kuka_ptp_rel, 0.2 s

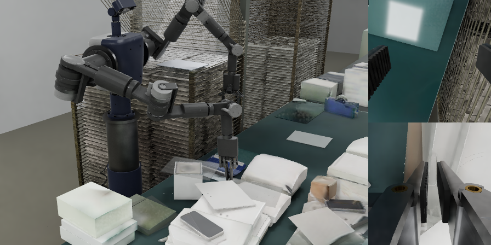R joints -20 93 18 -41 59 83 -44, 589 -107 105, 9 -1 -100, 99 -7 9, 9. L joints -52 100 109 -103 151 46 121, 461 408 260, 1 -2 -100, -100 2 -1, 75. Camera 943 -1677 951, -32 88 -34, 94 34 0

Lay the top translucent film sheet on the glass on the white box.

R: PTP_REL {A1 1.00, A2 0.86, A3 0.08, A4 0.56, A5 -0.85, A6 -0.47, A7 0.33}
R: GRIP(0.0)
